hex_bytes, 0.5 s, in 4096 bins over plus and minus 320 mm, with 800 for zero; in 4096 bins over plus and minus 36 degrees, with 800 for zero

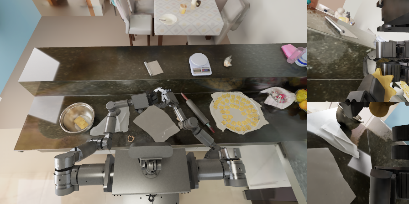R 36 1032 619, -88 46 -11, 8 -8 -99, 58, tips -59 -58 142, -74 -125 141, -50 -142 139, -6 -90 63. L -4 1000 624, 23 71 67, 78 -54 31, 5, tips -57 98 111, -55 110 109, -28 125 115, -11 105 33. Camera 1257, 1 86 51, 100 -2 0

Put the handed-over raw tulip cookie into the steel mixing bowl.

9F57B153FA1CAFB9148208008008007FD7FA8037FD7FA80280080080095B5846F8A558326CFF7D800800800800800800800800800800800800
